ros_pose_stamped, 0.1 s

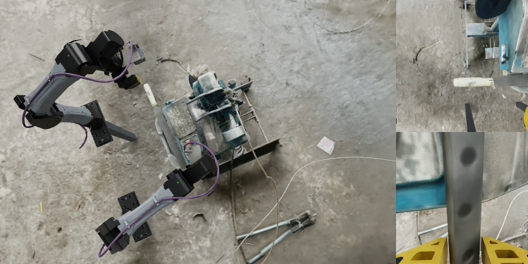R 394 -154 891, 52 4 -86, 85 -12 51, 21. L 279 275 1031, 47 -1 -88, -1 -100 1, 93. Camera 356 -130 1962, 5 11 -99, 91 -41 0
right_pose: {position: {x: 0.3939, y: -0.1542, z: 0.8914}, orientation: {x: 0.718, y: 0.642, z: 0.214, w: 0.163}}
right_gripper: {position: 0.0215}
left_pose: {position: {x: 0.2794, y: 0.2752, z: 1.0313}, orientation: {x: 0.970, y: -0.002, z: 0.244, w: 0.004}}
left_gripper: {position: 0.0930}

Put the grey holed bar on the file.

right_pose: {position: {x: 0.3867, y: -0.1548, z: 0.9103}, orientation: {x: 0.715, y: 0.639, z: 0.225, w: 0.171}}
right_gripper: {position: 0.0000}
